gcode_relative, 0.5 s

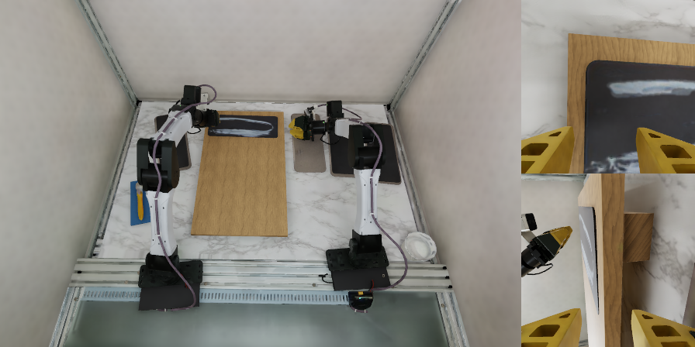R 529 -155 50, 20 95 -24, -3 -24 -97, 33. L 573 174 81, 55 -26 -80, -12 -97 23, 40. Camera -195 44 979, 49 -5 -87, -8 -100 1

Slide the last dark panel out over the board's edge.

T1 G91 G1 X0.0 Y0.0 Z0.0 A0.0 B0.0 C0.0 S31.9
T2 G91 G1 X0.8 Y2.5 Z0.8
